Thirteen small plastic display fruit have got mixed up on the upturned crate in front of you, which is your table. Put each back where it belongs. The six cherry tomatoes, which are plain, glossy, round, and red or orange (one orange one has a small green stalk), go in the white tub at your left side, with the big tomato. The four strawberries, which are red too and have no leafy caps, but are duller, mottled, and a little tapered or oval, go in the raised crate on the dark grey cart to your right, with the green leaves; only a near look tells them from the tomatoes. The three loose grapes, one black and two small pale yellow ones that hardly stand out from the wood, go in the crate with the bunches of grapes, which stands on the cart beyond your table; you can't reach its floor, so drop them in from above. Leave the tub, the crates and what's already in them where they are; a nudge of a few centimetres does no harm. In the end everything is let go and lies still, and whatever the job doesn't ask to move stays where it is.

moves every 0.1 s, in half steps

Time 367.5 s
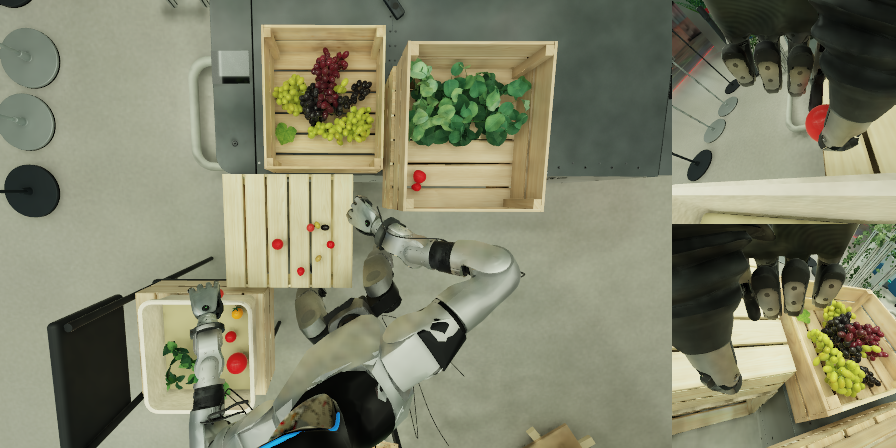C596 R518682235515599492411517542057e563611217 L411685176489597481472516595027e435620126

L434474448501488510490
L433478445499488509490
L434484443498488511490
L435488442500486512490
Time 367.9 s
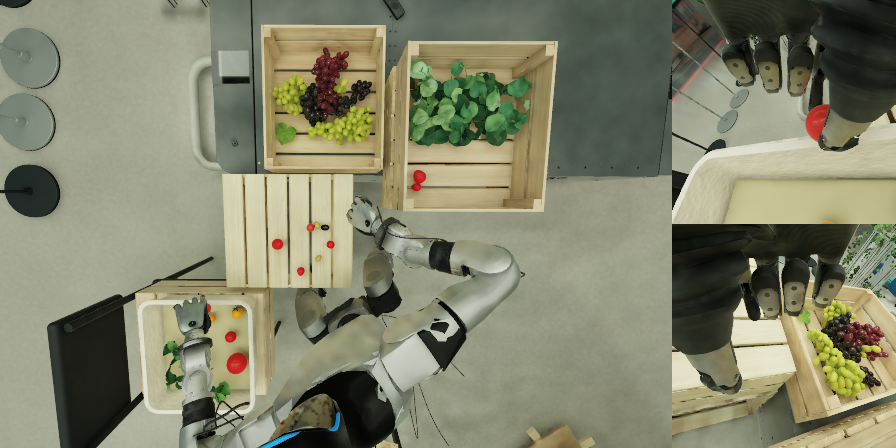C596 R518682235515599492411517542057e563611217 L403683166486597478466516593027e434615123

L439496437499486513490
L438500434496484514490
L441510433496484514490
L446518432494484513490
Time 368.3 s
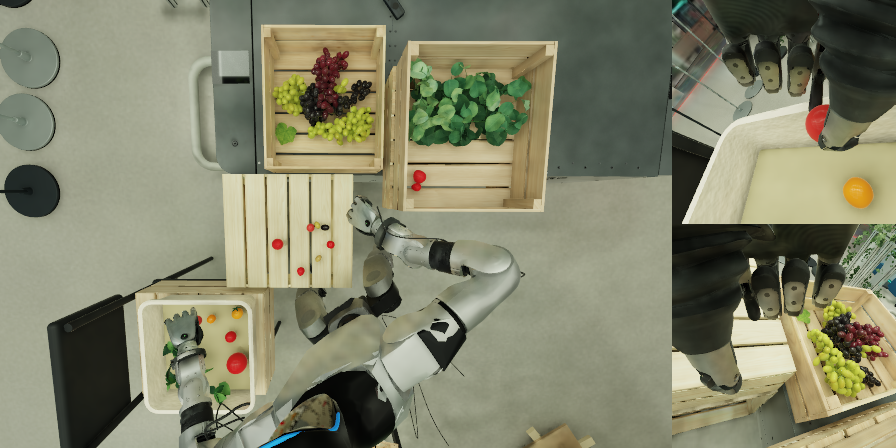C596 R518682235515599492411517542057e563611217 L395686156483595476458515590027e435616123

L455532430491484513490
L459540431489484514490
L466546438489484514490
L472542444489484514490
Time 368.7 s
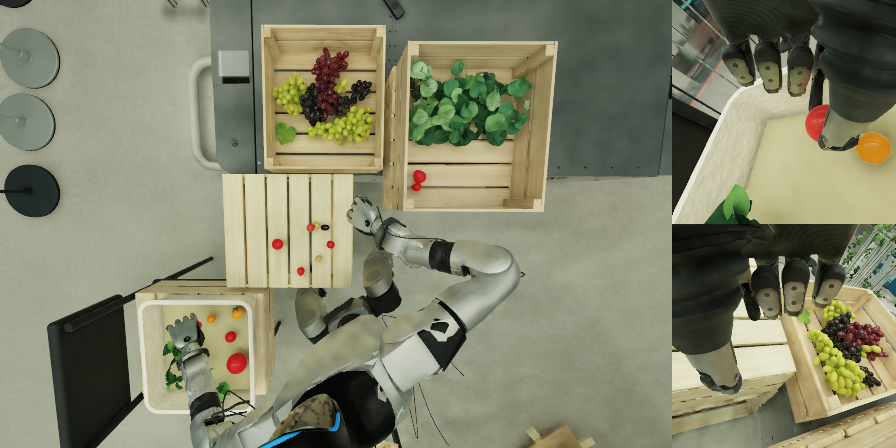C596 R518682235515599492411517542057e563611217 L391693150480594472451515586027e437622125

L478536450488486511490
L481528459488488511490
L486522467489490510490
L488518471490492508490
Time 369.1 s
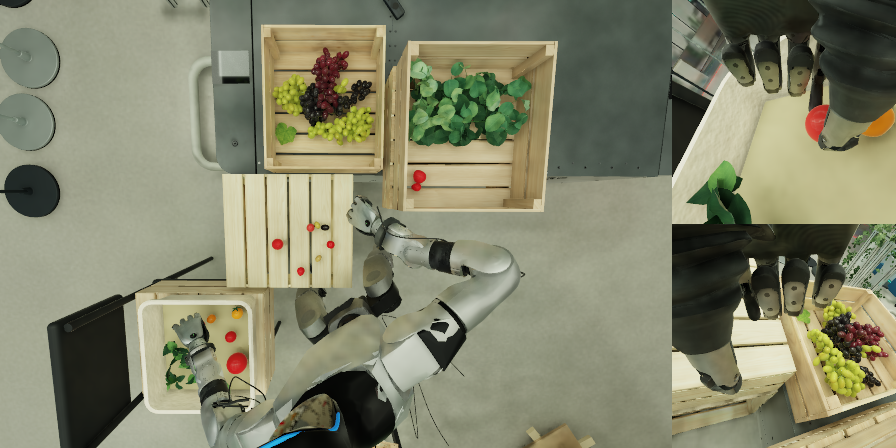C596 R518682235515599492411517542058e563611217 L390701146477592467446516582027e439629129

L488514474493492507490
L488512474494492506490
L490510475494494506490
L490510475492494505490
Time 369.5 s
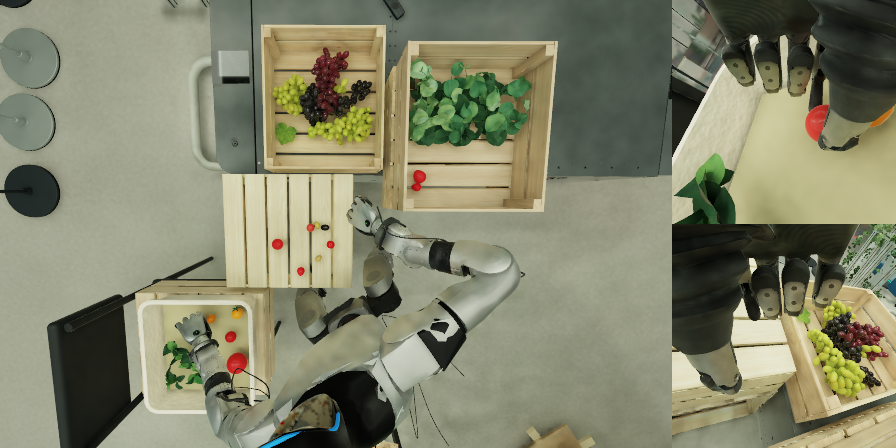C596 R518682235515599492411517542058e563611217 L390704146476591466444516581027e439632132

L490506475492494505490
L492502476494494506490
L494500477495494504490
L491498480495496504527
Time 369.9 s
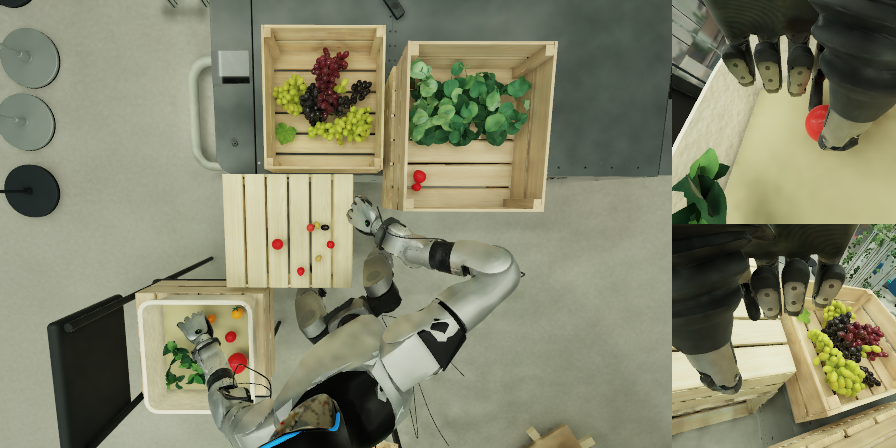C596 R518682235515599492411517542058e563611217 L390705145476590464442517580028e440634134

L491496480496496502527
L493496481496498502520
L493496481496498502505
L493496481
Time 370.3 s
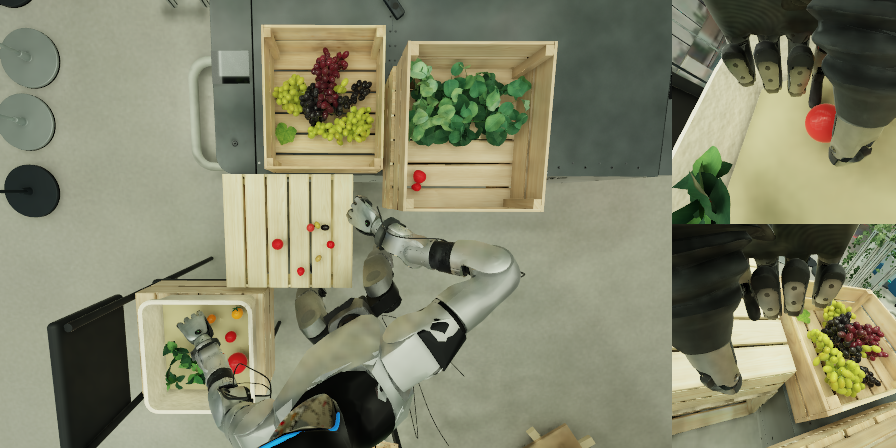C596 R518682235515599492411517542058e563611217 L389705144475590463442517580047e440634135

L495496485
L497498491
L496498495
L497498498
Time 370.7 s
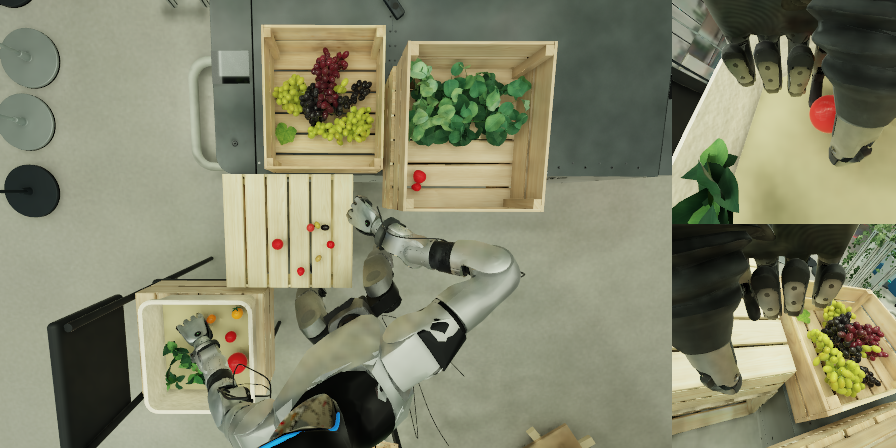C596 R518682235515599492411517542058e563611217 L389705143475589462441518579047e440633134

hold
hold
L498470499
L498442499
L510430521508514498500
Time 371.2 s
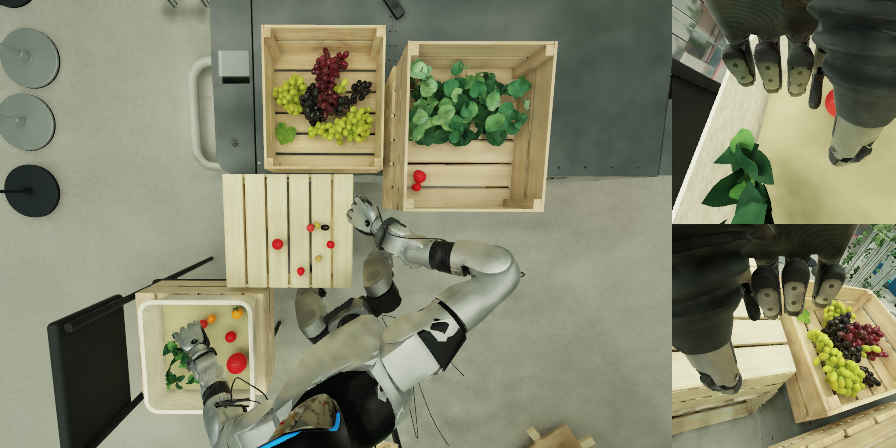C596 R518682235515599492411517542058e563611217 L389699139475587459442521579047e439628127

L522436547515532495500
L536442552515538495500
L546448554512540496500
L555454559512536496500
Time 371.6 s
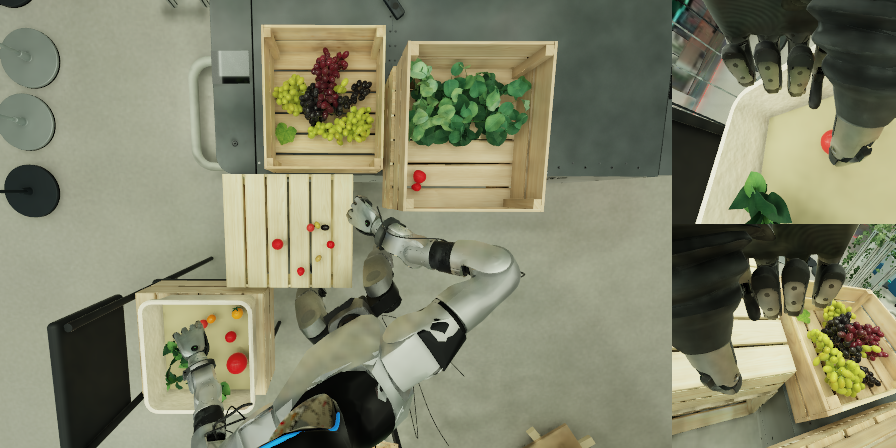C596 R518682235515599492411517542058e563611217 L396689144470590469462519591047e438617120

L557458558512536496500
L562464559511532498500
L564470556509532497500
L564476556507530497500
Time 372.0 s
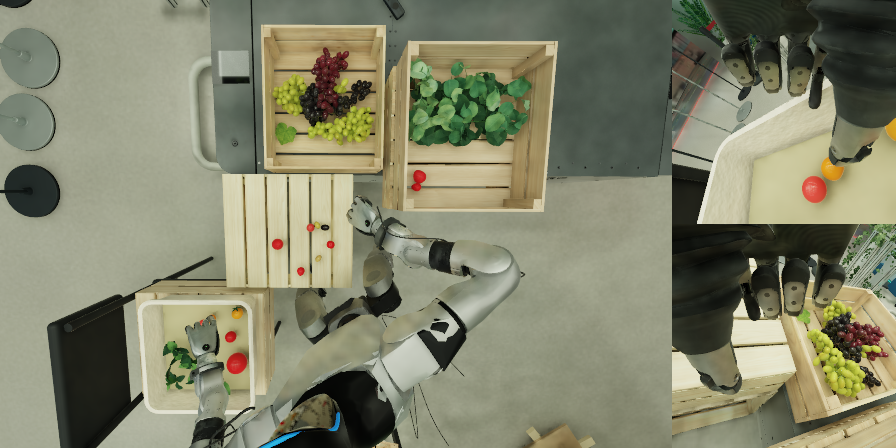C596 R518682235515599492411517542058e563611217 L407684152468592478481516597047e437609118

L566480552505528496500
L570486550505526496500
L573492545503526495500
L573498545503528495500
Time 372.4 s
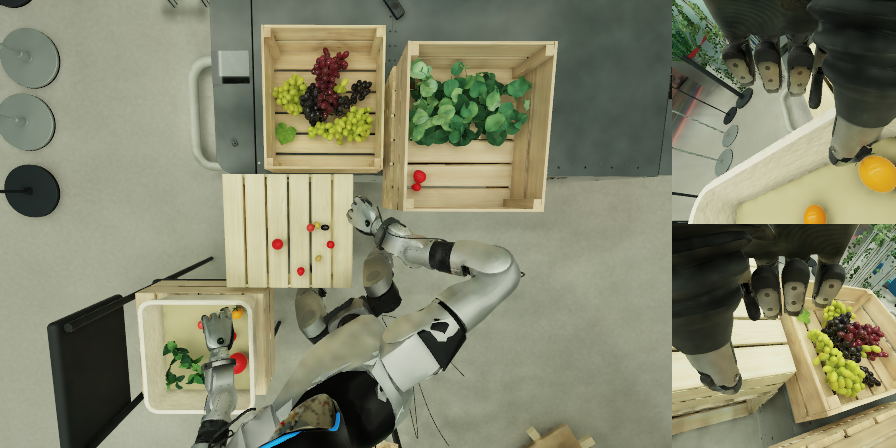C596 R518682235515599492411517542058e563611217 L418681160467593485497515599047e437608118

L574500543502526494500
L577504543502526494500
L581508540500526493500
L581512540500526493500
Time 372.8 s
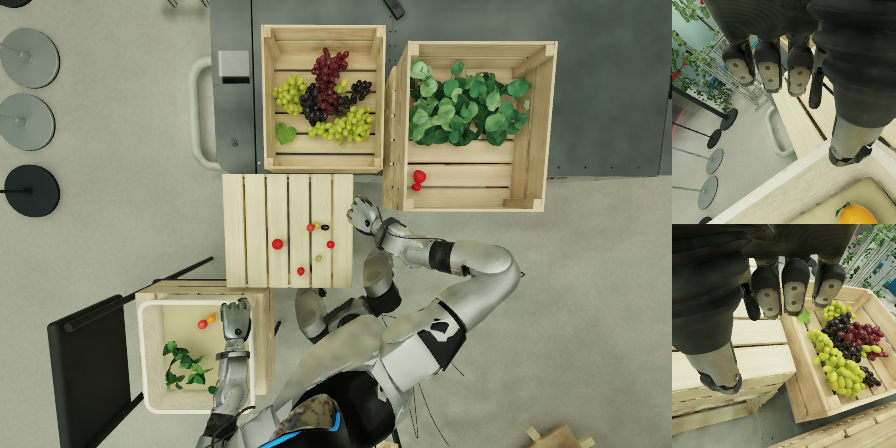C596 R518682235515599492411517542058e563611217 L430682168467594491513514598047e438612118

L582514539498526492500
L580516538498526492500
L582518536498526492500
L582522536497526493500
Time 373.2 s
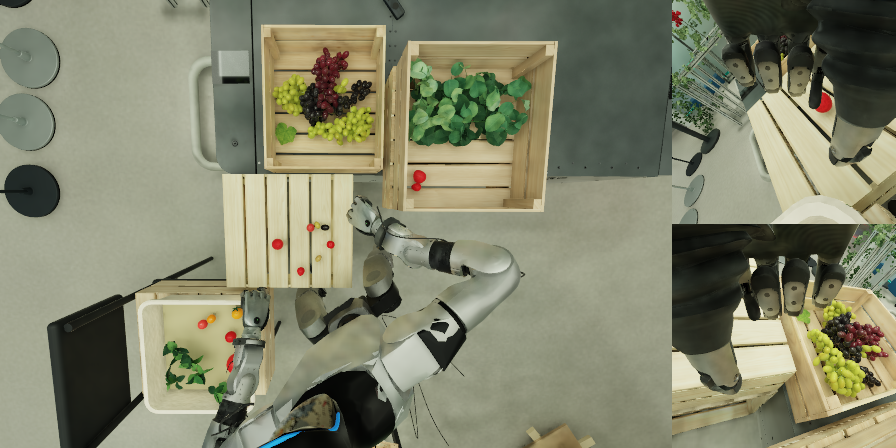C596 R518682235515599492411517542058e563611217 L442685175470595495527514595047e439619120

L582522536497526493500
L581524533497528493500
L578526531497526493500
L576528530497526493500e505542537
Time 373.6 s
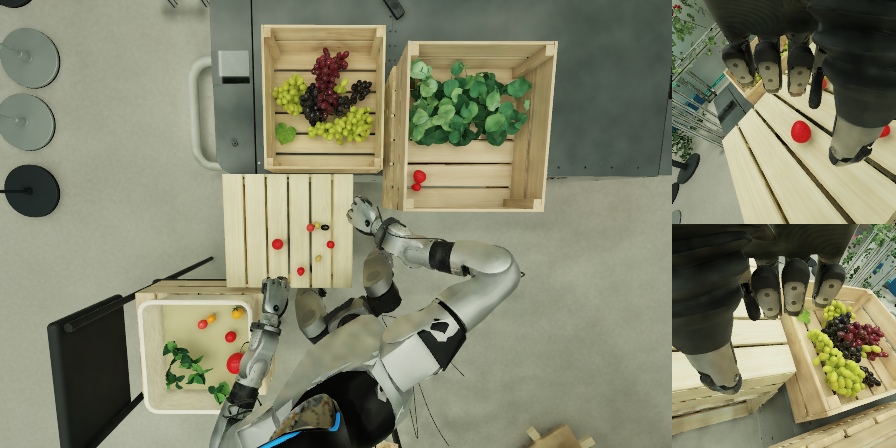C596 R518682235515599492411517542058e563611217 L455689182472596499542513590047e442628124

L578528531497526493500e502540544
L579530529495526492500
L583532527495526492500
L581530526495526492500
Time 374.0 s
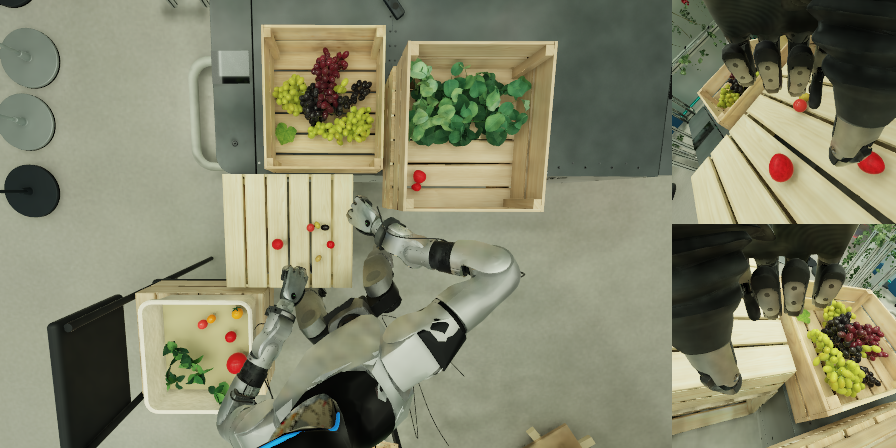C596 R518682235515599492411517542058e563611217 L467695188475597502555513582047e443635133

L578528527497526493500
L577528528497528493500e510530561
L578526531497528493500e508526569
L583526527495528492500
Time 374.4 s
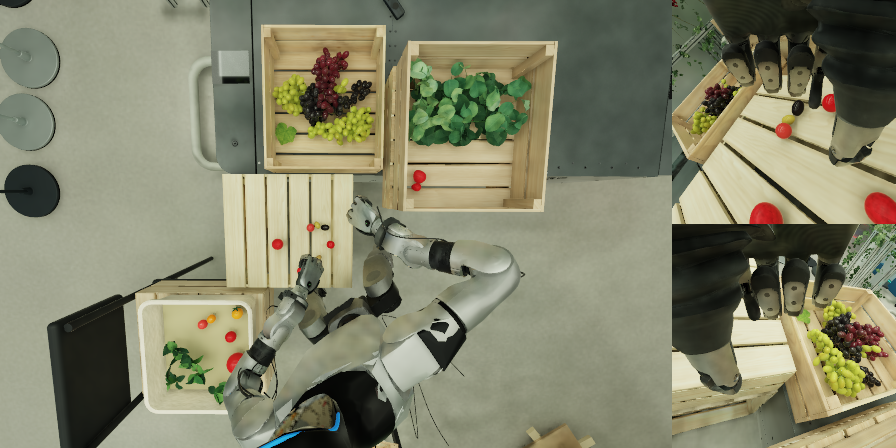C596 R518682235515599492411517542058e563611217 L476699194476597505567513573047e445640142

L587524523494526491500
L558514514497518493500
L551508514497516493500e510506547
L553504517499518494500e509504553
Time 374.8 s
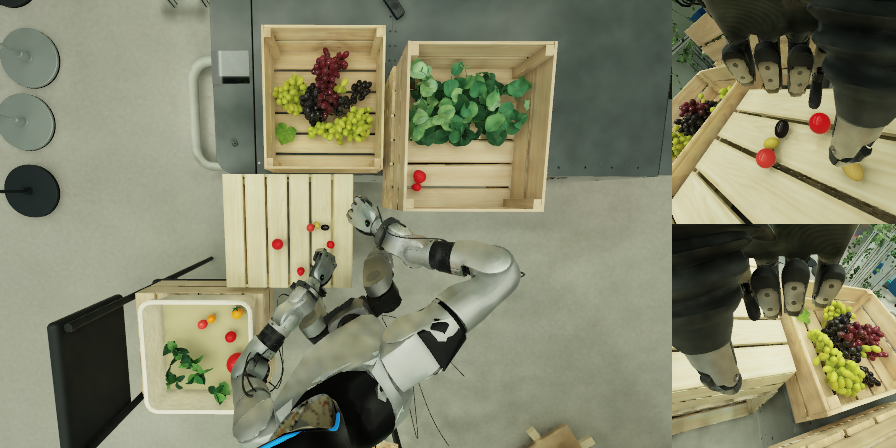C596 R518682235515599492411517542058e563611217 L486703198479598505576513564047e449643151

L559504519499518494500
L546502506499510494500
L540498509499510494500
L537494512500510496500e509498534
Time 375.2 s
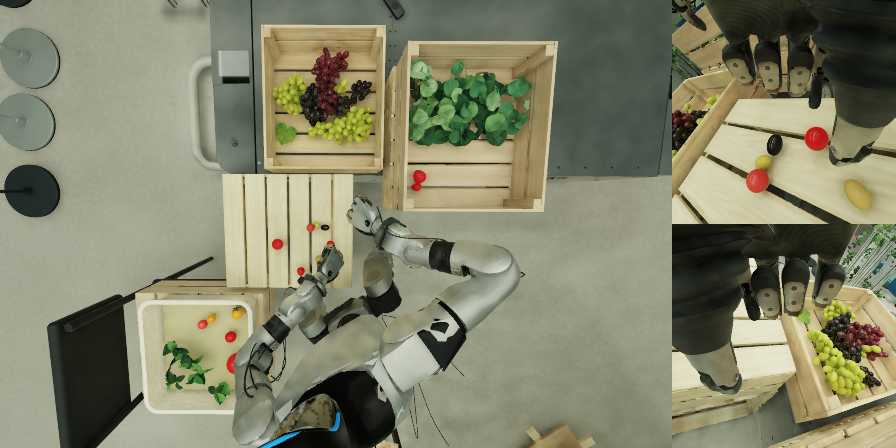C596 R518682235515599492411517542058e563611217 L492704200480598505580514559047e451644157

L541494514502512494500e508496539
L537494509500508493500
L536494507500508493500
L534492510502508494500
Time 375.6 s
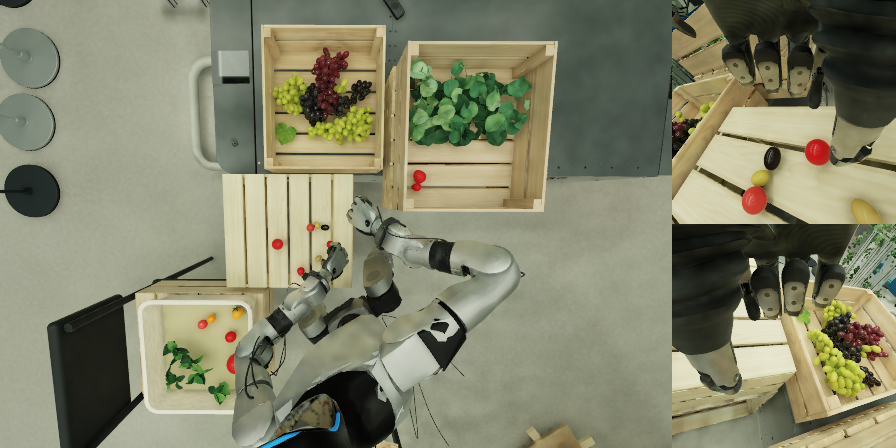C596 R518682235515599492411517542058e563611217 L495705201481598505582513556047e452644161

L534492510500508496500
L534492510500508496500
L528490508502506494500
L520490506503504495500e502496516
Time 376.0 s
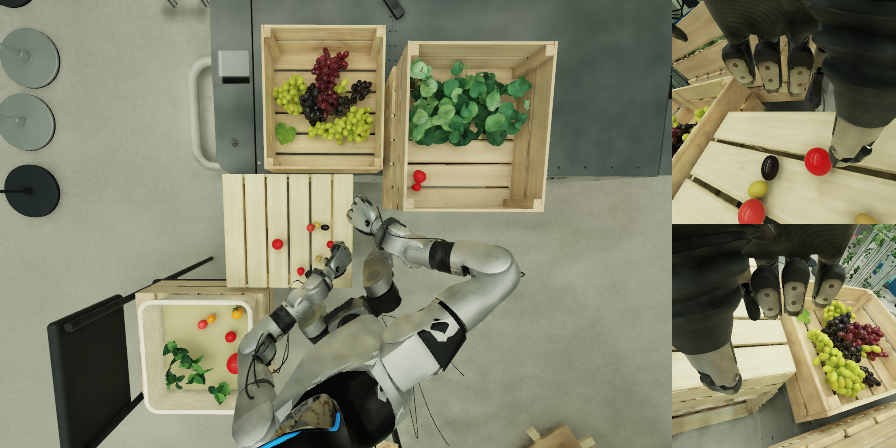C596 R518682235515599492411517542058e563611217 L497705202481598505583513554048e453644163

L520490506503504495500e500496514
L518490505
L517490504
L519488507503502495500
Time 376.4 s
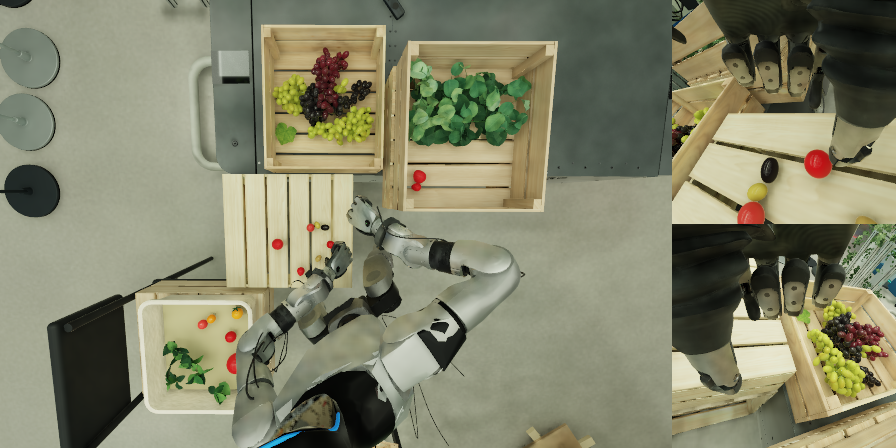C596 R518682235515599492411517542058e563611217 L498705202482598505584513553048e453643164

L516490505
L509494504
L506496502
hold
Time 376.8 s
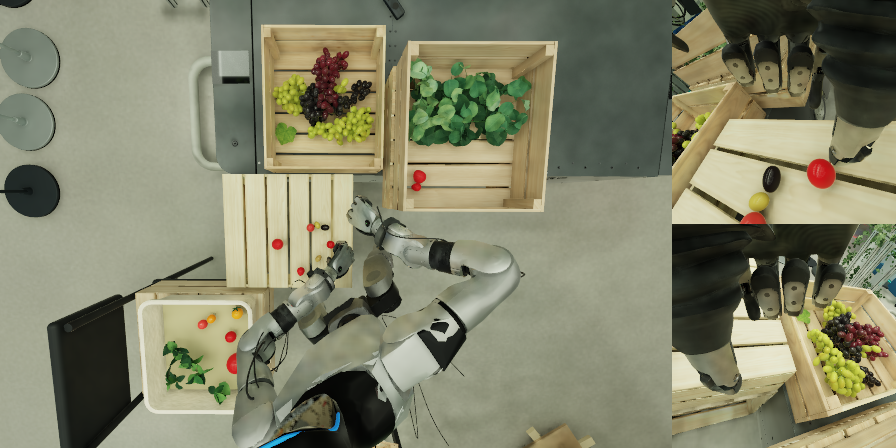C596 R518682235515599492411517542058e563611217 L499704203483598506584511553048e454643165

hold
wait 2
L481516511
L464534522
L457550522
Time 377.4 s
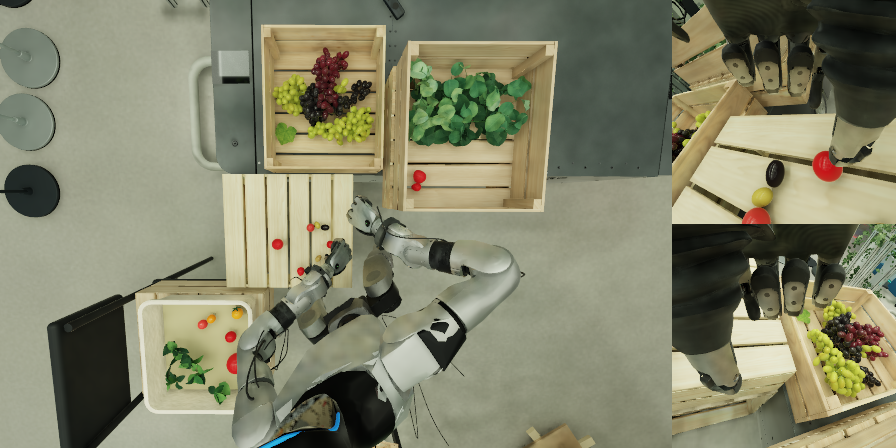C596 R518682235515599492411517542058e563611217 L498706204484598507585510552048e454643165

L459556519
L472554510
L478550505
L484540499
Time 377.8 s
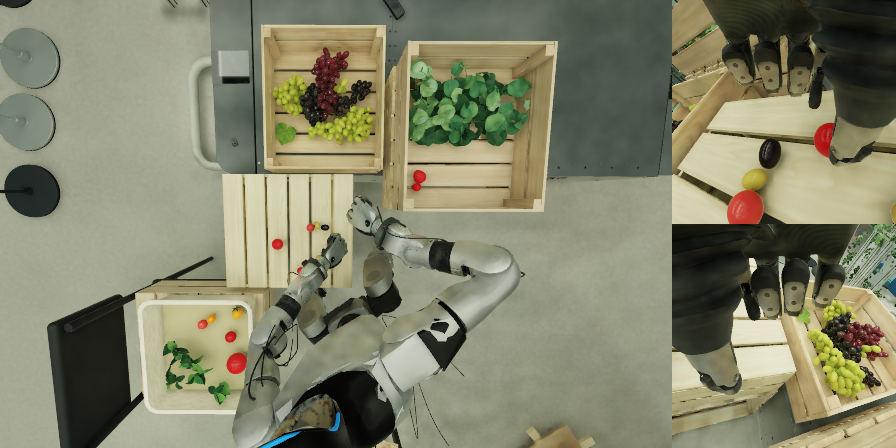C596 R518682235515599492411517542058e563611217 L495715207485599507585509552048e461644168

L483534496
L487524494
L487518494
L490510493498502503483
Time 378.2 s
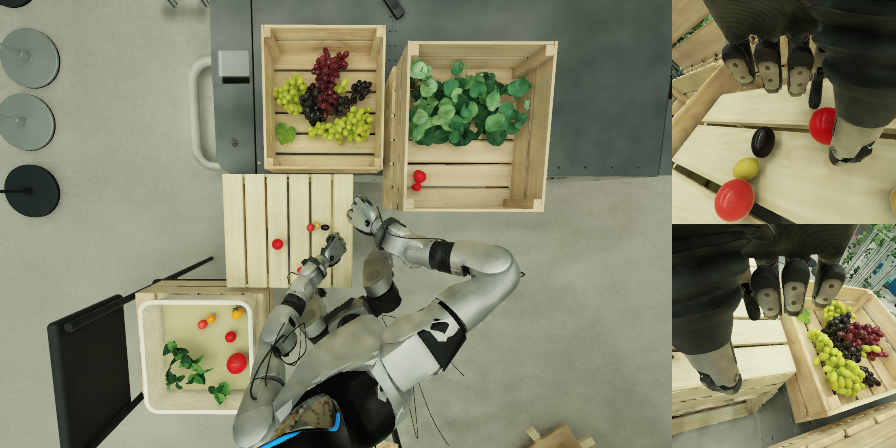C596 R518682235515599492411517542058e563611217 L494718207484599507584510553045e466644169

L493506496498502503483
L494506494499502502493
L493504496
L495504497
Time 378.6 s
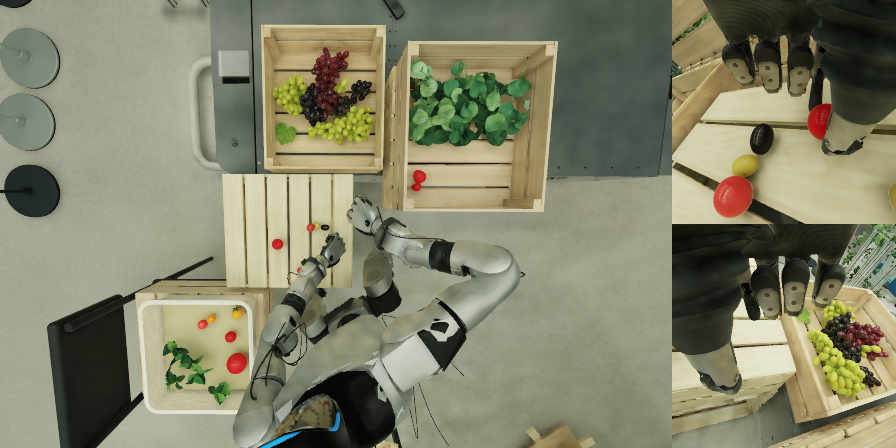C596 R518682235515599492411517542058e563611217 L493719207484599506584510553034e466644169

L498502496
L498502496499500502467
L499502497499500502467
L498502499499500502478
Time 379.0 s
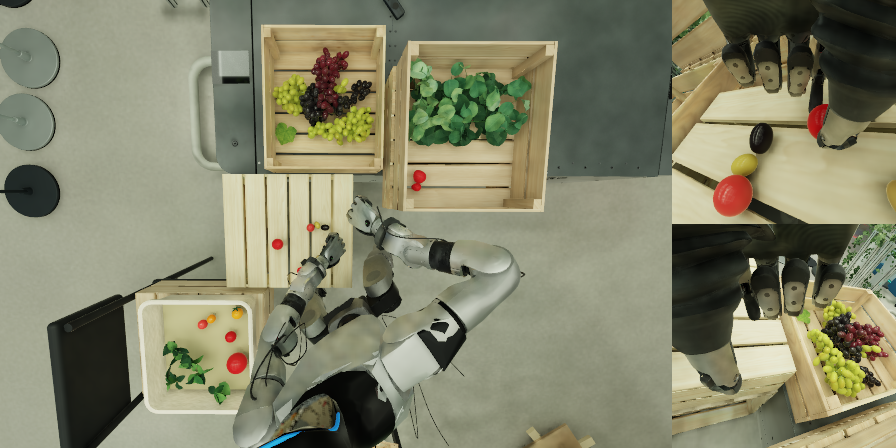C596 R518682235515599492411517542058e563611217 L493719207483598506584511553024e466644169

L498502499500500500478
L498500499500500500478
L498484499
L498466499
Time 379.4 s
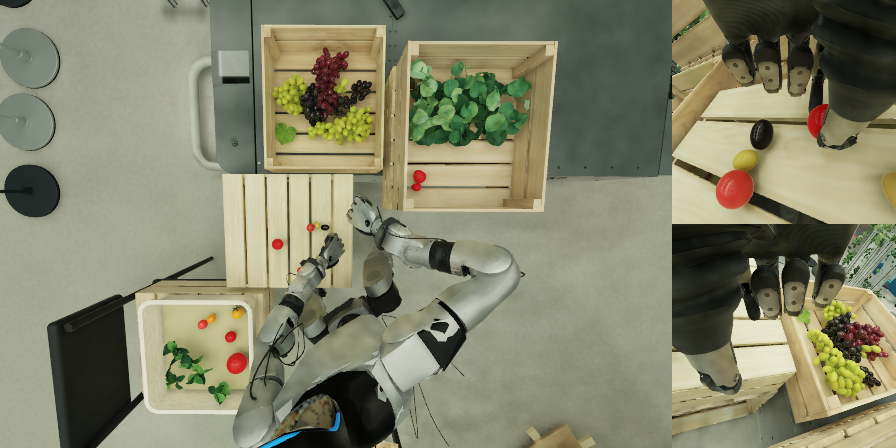C596 R518682235515599492411517542058e563611217 L492718206482598505584513553024e463644169

L506436502
L522412507502502494490
L522432507503500492490
L523460508503500492490
